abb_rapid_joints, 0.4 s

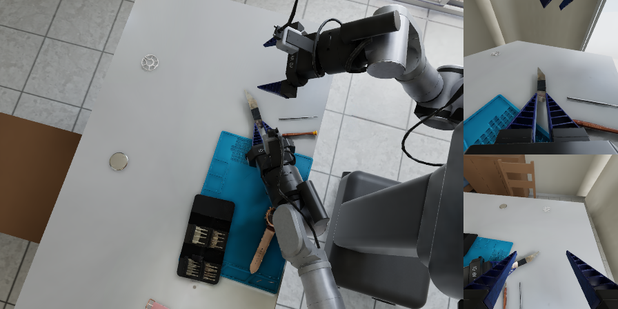R joints -10 -8 -6 -138 -14 86 -93, 435 -228 155, 80 10 -59, 14 -99 3, 103. L joints -34 25 -60 -83 -10 6 45, 408 -128 19, 52 -80 -31, -84 -55 0, 20. Camera 395 175 972, 6 -21 -98, -96 -28 0
T_ROB_R: MoveAbsJ [-9.6,-8.4,-6.3,-138.2,-13.5,86.5,-93.0], vmax, fine, tool0;
T_ROB_R: g_MoveTo 103.4;
T_ROB_L: MoveAbsJ [-34.4,24.8,-60.4,-82.9,-10.2,6.3,45.1], vmax, fine, tool0;
T_ROB_L: g_MoveTo 19.8;

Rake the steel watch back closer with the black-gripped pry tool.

T_ROB_L: MoveAbsJ [-38.4,29.7,-60.6,-90.7,-4.8,16.4,42.2], vmax, fine, tool0;
T_ROB_L: g_MoveTo 15.4;
